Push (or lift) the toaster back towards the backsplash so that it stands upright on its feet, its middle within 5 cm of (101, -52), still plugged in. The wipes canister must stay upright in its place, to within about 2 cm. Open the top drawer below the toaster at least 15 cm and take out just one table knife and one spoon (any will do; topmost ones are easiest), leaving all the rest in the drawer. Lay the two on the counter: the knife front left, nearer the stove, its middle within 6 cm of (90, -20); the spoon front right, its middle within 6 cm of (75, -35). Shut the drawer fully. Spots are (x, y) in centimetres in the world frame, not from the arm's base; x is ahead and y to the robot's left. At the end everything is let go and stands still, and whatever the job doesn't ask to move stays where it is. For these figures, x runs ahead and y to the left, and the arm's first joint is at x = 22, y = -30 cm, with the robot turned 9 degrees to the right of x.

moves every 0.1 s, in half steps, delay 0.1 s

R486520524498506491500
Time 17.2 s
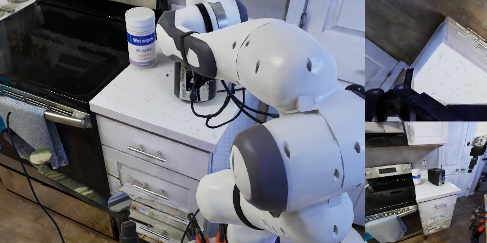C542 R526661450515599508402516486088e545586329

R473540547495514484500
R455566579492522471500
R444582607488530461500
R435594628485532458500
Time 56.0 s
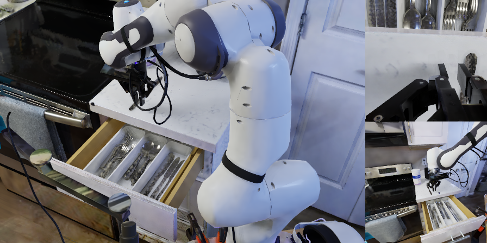C542 R468703493504600500408504539019e526587404

R522536343508502497500
R524572372506502498500
R528612417504504499500
R529638452
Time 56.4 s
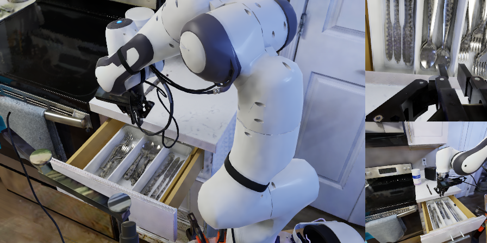C542 R468708473507600502407505537019e527581393

R525650480
R518658494
R513644500
R506628501
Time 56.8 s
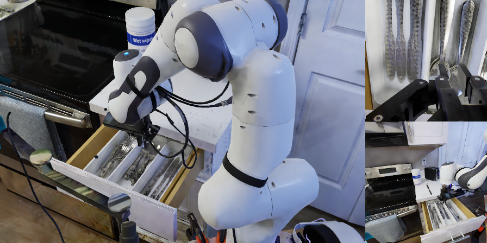C542 R472729469507600503408506538019e525585400

R499596498
R493568501
R490540503
R489522506
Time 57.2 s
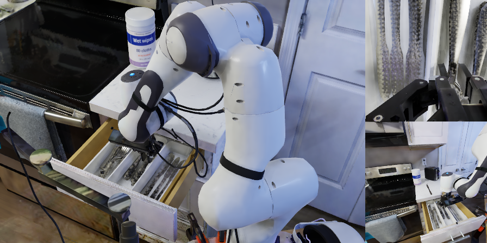C542 R474744468507600502408506538019e521591410

R492510503
R495506504
R497504502
R497504502
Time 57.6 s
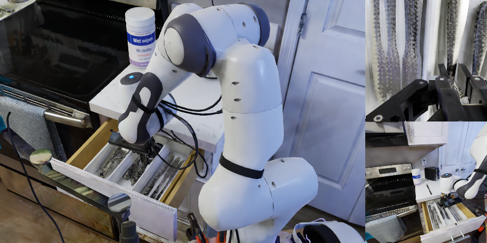C542 R473745469507600502408506538019e520593412

R496504501
R496504501
R494504499
hold
hold
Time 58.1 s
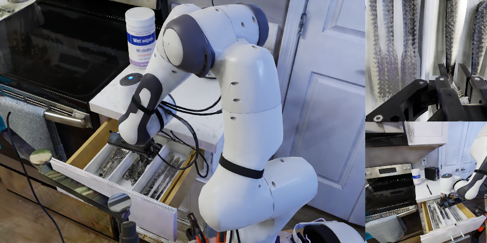C542 R473746469507600503408505539019e520593412

hold
hold
hold
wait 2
R501498502500498500481
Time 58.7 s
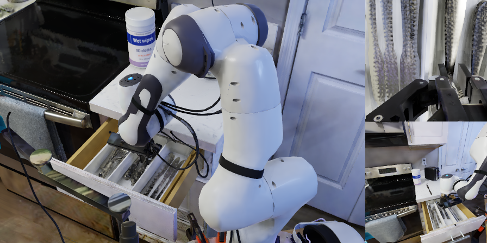C542 R473746469507600503408505539019e520593412

R501498502500498500481
R500498500500500500484
R502498499500500500492
R502496499500500500493
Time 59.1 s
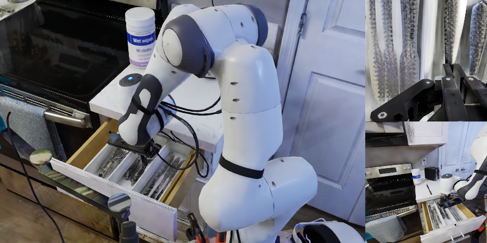C542 R473746469507600503408505539008e520593412

R502492499500500500493
R500472497
R500450497
R489422476483504508493
R481398454467508513493
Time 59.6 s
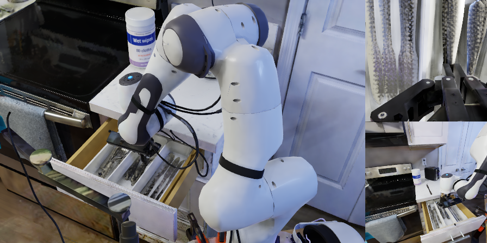C542 R472744469506600503408504540008e520592411

R477390439456508519493
R479392438455506520493
R489424450468504515493
R496454465481500508493
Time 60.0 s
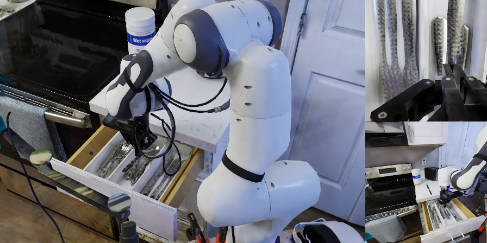C542 R468731463497599485410504544008e525587406

R500478474488498504493
R500488477491498502493
R498488481492498503493
R499488483492500503493
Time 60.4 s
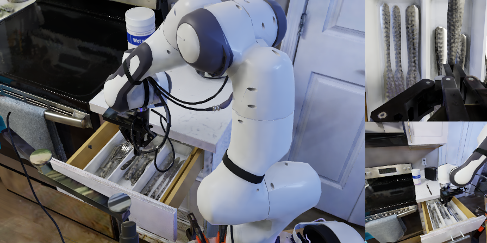C542 R468728461496598481410505544008e526586404

R501488489
R503490495
R503490498
R502494499
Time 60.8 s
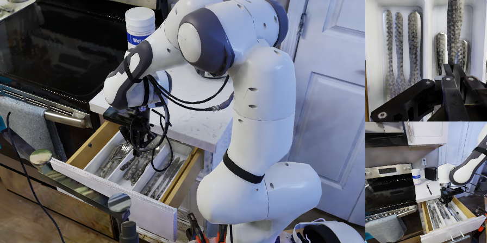C542 R468728460494597478410505544008e527586403

hold
hold
hold
hold
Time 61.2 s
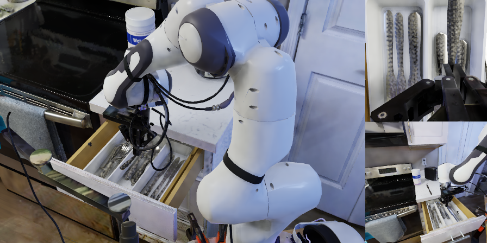C542 R467727460494597478410505544008e527585402

hold
R491484469508500497493
R481464441512500493493
R484422428523500490493
R492384428530500487493
R516354452536500484493
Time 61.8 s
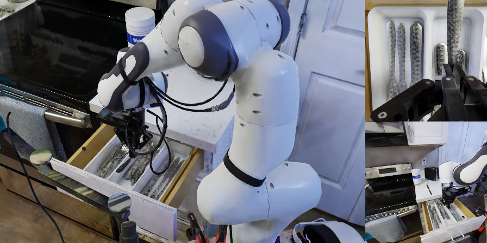C542 R464722454497598481409505542008e527583395

R540338473539502482493
R575362517534502486493
R599392552530502487493
R617444584520504490493
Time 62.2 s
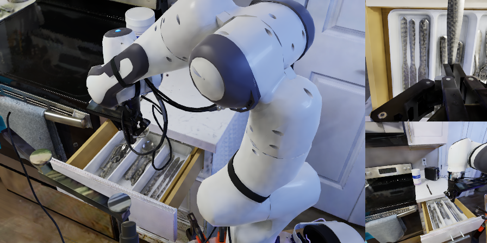C542 R468701451503600497409504542008e531577372

R623484604511502494493
R621512616
R616524622
R606526628
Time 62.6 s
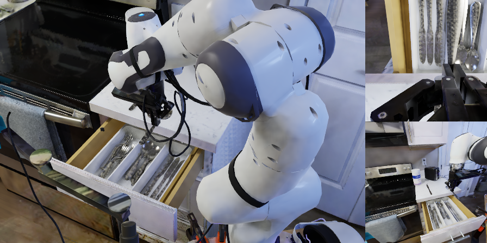C542 R487695463507600502411505545008e534577368

R597526633
R592526639
R591526642
R584536635
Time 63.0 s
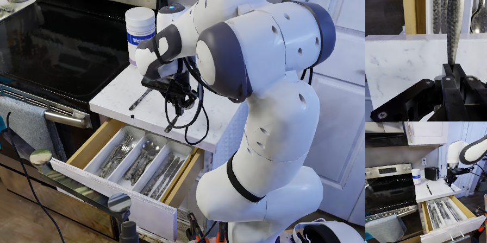C542 R504697478506600502411505545008e535577377

R576546629
R552554604
R530560583
R511554560
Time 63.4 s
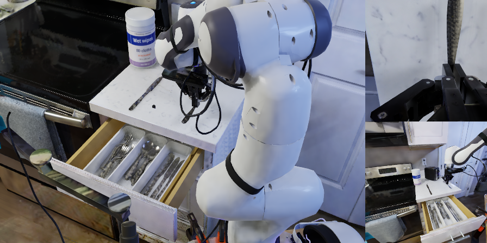C542 R516701492506600502411504545008e537579388

R501546543503496498493
R499532534505496496493
R499520531505496496493
R499512528506498498493
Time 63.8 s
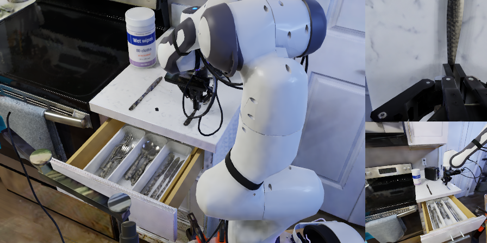C542 R516707495506600501410505544008e537581394

R499510528506498498493
R498510527
R500510526
R499510521
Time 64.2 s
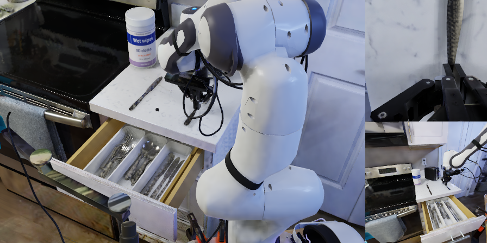C542 R516707496506600502410505543008e537581395

R498510517
R497508510
R497504505
hold
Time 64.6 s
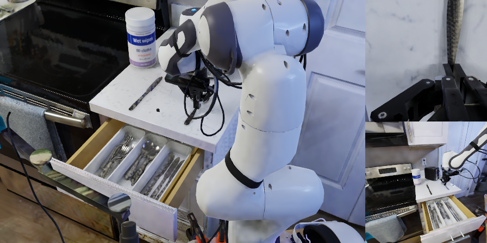C542 R516708498507600503410505543008e537582397

R499496498
R502496496
R502498496
R502498496
R502498496
R502498496
R502498496
R502498496
R502496496500500500521
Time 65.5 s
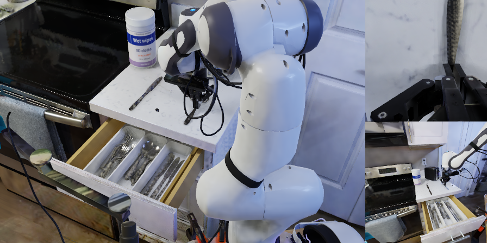C542 R516709499507600503410505543008e537582398

R502496496500500500521
R502494496500500500519
R502492496500500500510
R492466481
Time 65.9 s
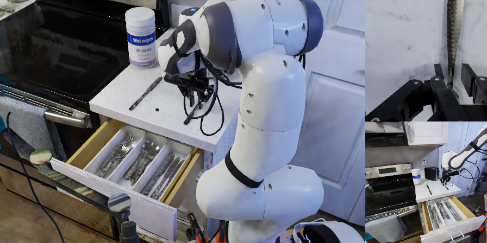C542 R516708499507600504410504543028e537582397

R486442466
R463452420
R442468381
R426492347
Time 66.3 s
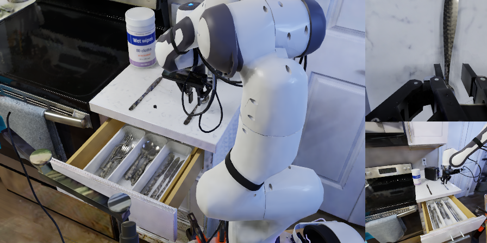C542 R514703496507600505410505543028e536580392

R422506330
R425510327494502502484
R430510334492502506484
R435508337489502509487
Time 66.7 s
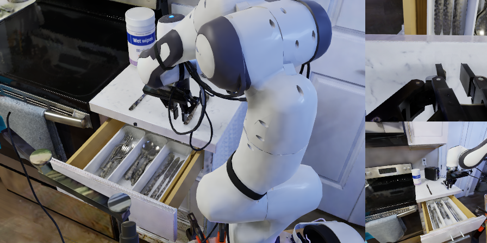C542 R501704474507600502410506542020e535577378

R439508339486504511500
R441508338481504512500
R441508338480502513500
R439506339478502515500
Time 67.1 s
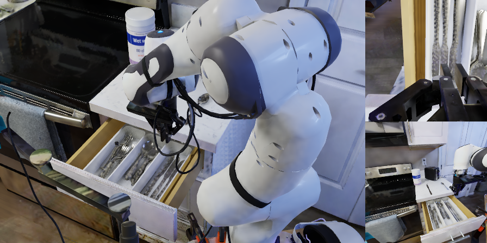C542 R490706451501600494410504543012e536576366

R439506339478502515500
R438506340478502515500
R438506340478500515500
R439514342479500512500
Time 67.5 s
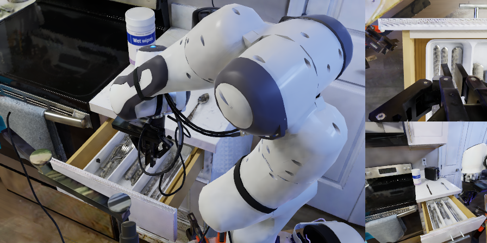C542 R480708428494598482410502543012e540577358

R440522346480502510500
R458564385488502497500
R475604423494500487500
R491636469501500476500
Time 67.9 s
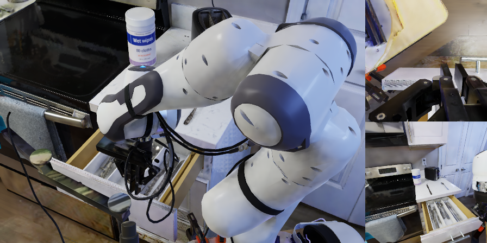C542 R472712408492596474409503542012e541577356

R498656494502500470500
R504628518500500477500
R502592534494500487500
R501552550493502495500
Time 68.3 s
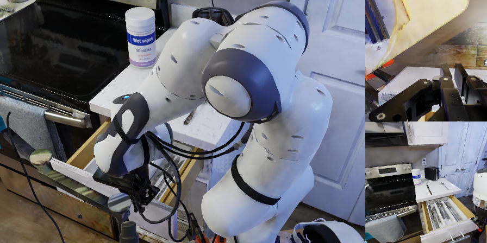C542 R474730406505598479410514541012e531577369

R503528562499502498500
R516518582512502493500
R531516601527500486500
R544516623538500483500
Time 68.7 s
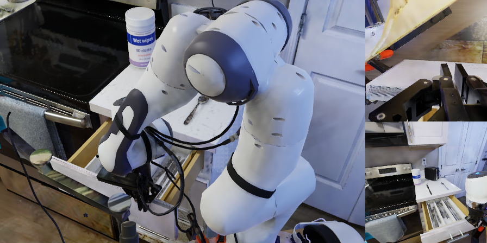C542 R477735413510598480410517540012e526579379

R550518634540500483500
R551520636540500483500
R550520634539500482500
R548522633539500482500
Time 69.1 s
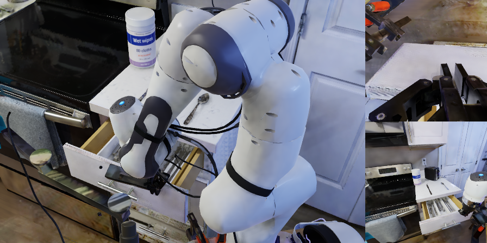C542 R485736431521598503411518542012e526579384

R549524630539500482500
R549524630538500480500
R549524630538502478500
R549522630538502478500
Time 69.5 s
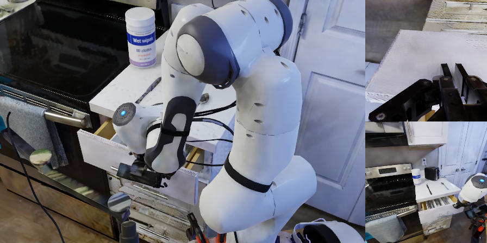C542 R493738448530592525412516544012e526582392

R547520628537500476500
R538518607526500482500
R528516587516502488500
R520514568508502494500
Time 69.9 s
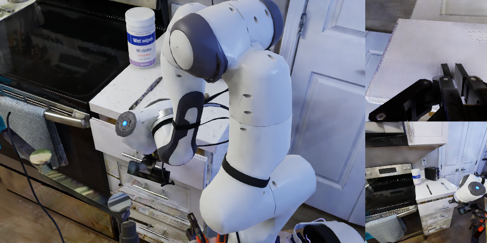C542 R501739464538583540413517547012e523585399

R517512558
R511512540
R507510528
R503510520
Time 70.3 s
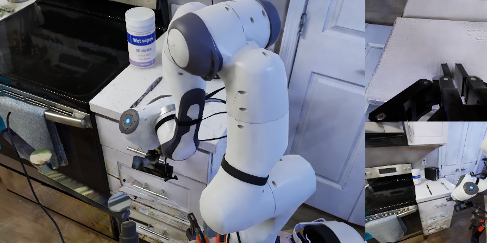C542 R503739470539582542414517548012e523587403

R501510514
R501510514
R501510514
R501510514
R501508512
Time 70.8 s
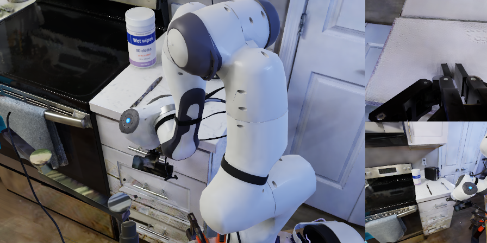C542 R503740471539582542414517548012e522587403

R504504512
R504502512
R504500512
R504498512
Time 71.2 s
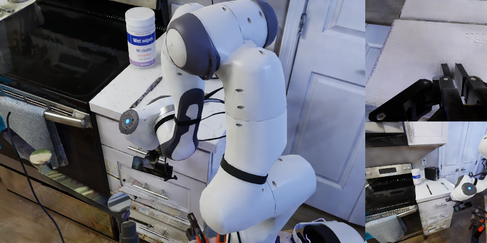C542 R503741471540582542414518547012e522588404

R506496511
R506496511
R506496511
R506496511
R506496511
R492480483500500500540
R479464458500500500540
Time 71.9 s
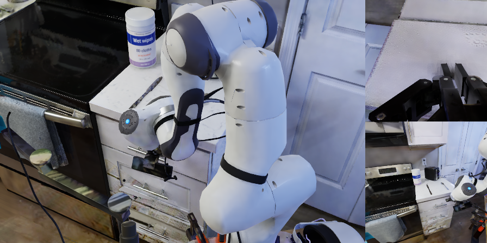C542 R503741471540582542414518547014e522588404

R467448432500500500540
R459436405499500498540
R472444410499498498540
R490456426499498498540
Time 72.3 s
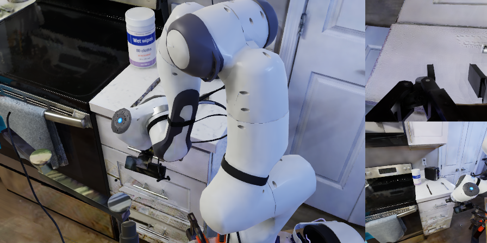C542 R497737467539582542414517549049e522586401

R506472447498498497534
R512482457498500497524
R510488461496500498514
R508490461
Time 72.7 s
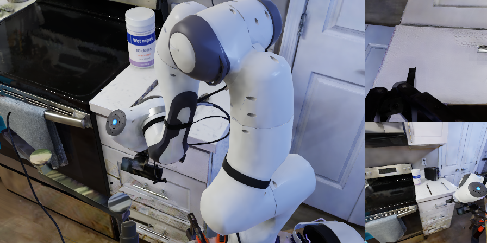C542 R496734463540581543414516548086e523584396

R505488468
R500488477
R499490488
R499496496
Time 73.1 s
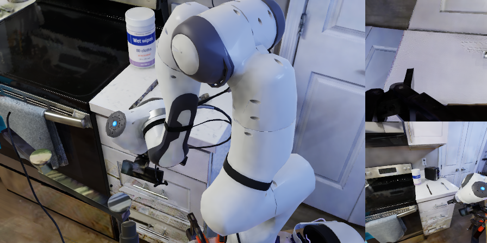C542 R497733459540582541414518548088e524583393

hold
R500504503
R498506504
R498506504
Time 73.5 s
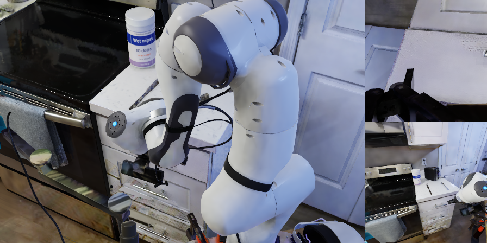C542 R497732458540582542414518548088e524582392

R498506504
R498506504
R498506504
R498506504
R498506504
R498506504
R498504504
R498504504
R498502504
hold
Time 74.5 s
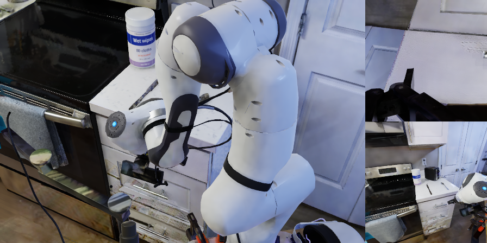C542 R497733459540582541414518548088e524582393

hold
hold
hold
hold
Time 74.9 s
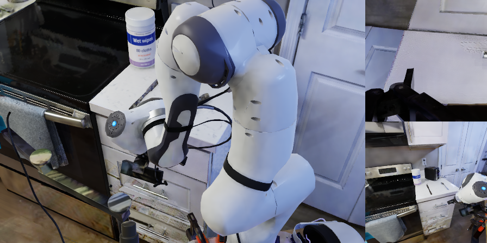C542 R497733459540582541414518548088e524582393

hold
hold
hold
hold
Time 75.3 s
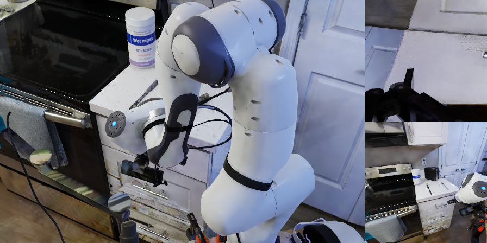C542 R497733459540582541414518548088e524582393

done
